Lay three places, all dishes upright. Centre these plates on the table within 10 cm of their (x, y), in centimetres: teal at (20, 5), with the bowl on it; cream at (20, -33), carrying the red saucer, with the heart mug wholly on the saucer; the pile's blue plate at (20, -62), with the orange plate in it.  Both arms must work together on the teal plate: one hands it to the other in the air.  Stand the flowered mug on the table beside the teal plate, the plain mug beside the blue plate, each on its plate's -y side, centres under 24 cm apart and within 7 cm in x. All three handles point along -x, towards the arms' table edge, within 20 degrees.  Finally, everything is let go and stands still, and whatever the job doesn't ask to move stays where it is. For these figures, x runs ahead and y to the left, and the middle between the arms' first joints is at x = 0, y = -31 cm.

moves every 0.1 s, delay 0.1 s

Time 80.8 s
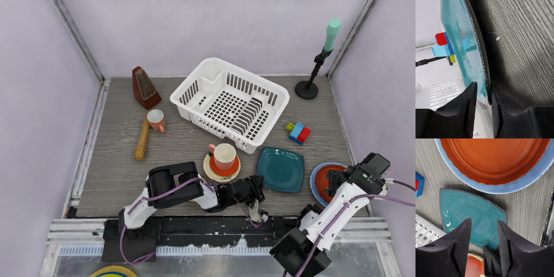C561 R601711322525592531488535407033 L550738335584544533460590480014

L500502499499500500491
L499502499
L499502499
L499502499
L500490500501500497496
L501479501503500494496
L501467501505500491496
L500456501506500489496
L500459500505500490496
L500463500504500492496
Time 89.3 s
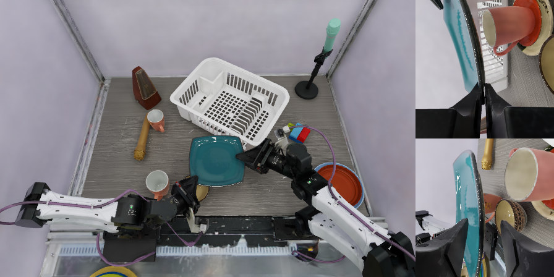C561 R524697342424528559537593505039 L489697323573536558473593477005

R500502500499502500488
hold
hold
hold
R500499502499502500475
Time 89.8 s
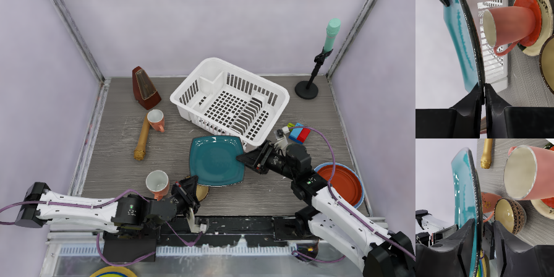C561 R524697342424528559538593504025 L489697323573536558473593477005

R501500502499502500475
R500500501499501500486
R501500502499501500495
R501500502500501500495
R501500501500501500495
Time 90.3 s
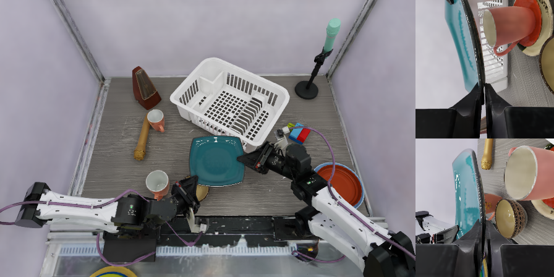C561 R524697342424528559537593504005 L489697323573536558473593477005

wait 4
L500501500500500501526
L500501500500500501526
L500502499500501501522
R498494501503499501495 L499506499499501504500
R498492501504498501495 L499507499499501504500
R498492501504498501495 L499507498499501504500
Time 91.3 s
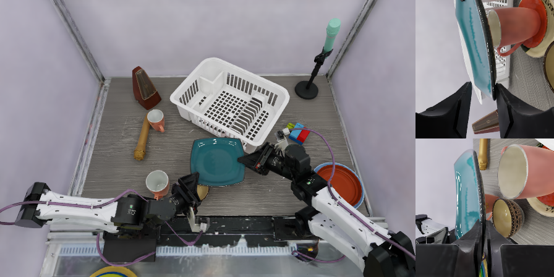C561 R524699342426531560538592499005 L489695323574533558476594477031

R498492501504498501495 L499506498500501504500
R498492501504498501495 L499506498500501504500
R498493501503498501495 L499506498500501504500
R498493501503499501495 L484509497500496506500
R498493500 L468512495501491508500
R497492500 L458511490501489507500
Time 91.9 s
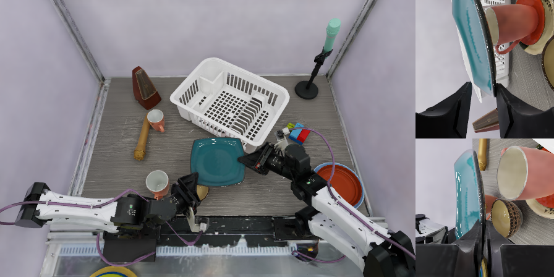C561 R524699342426531560539592501005 L489696323573535559474594477031

R498492501 L453509487501489505500
R498492501500500503495 L448511497495482507500
R498492501500500503495 L443514508489475509500
R498492501500500503495 L435516517481465512505
R498492501500500503495 L429518519475459513505
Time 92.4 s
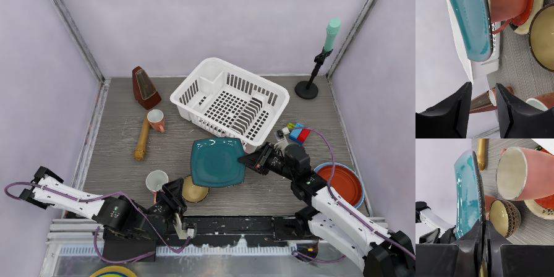C561 R524699342426531560541591503005 L476693318565540564477591466031

R498492501500500503495 L431516520471457511500
R498492501 L436515518468457508500
R487485508503501504495 L442513514467459503500
R475478516506502505495 L448511509467461500500
R455477517506500505495 L451511504468462495500
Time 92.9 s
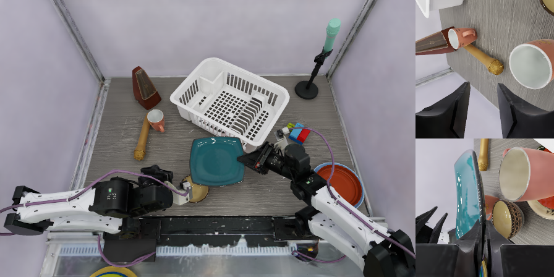C561 R523698343426530560538592501005 L455691329525564572506574432035

R443478517506498504495 L453510500468462492500
R436481515505496503495 L453508492470461487500
R434484514504495502495 L454506485472460483500
R434487514504494501495 L458505477478461479500
R433489513503494501495 L462503473483461476500
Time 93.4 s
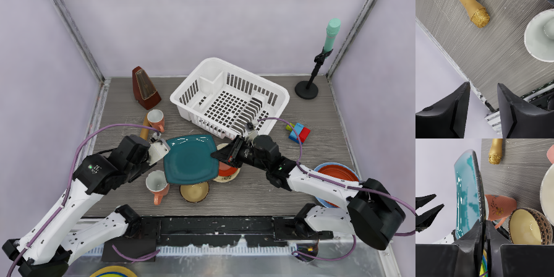C561 R498697346419531550539592505005 L434687334498581559561547437035

R433495512503493501495 L470501469491461473500
R433500511502492500495 L475497468497460471500
R434507510501492499495 L483497469501463472500
R435511510500491497495 L489497471502465473500
R436512508500491497495 L495500478500474478500
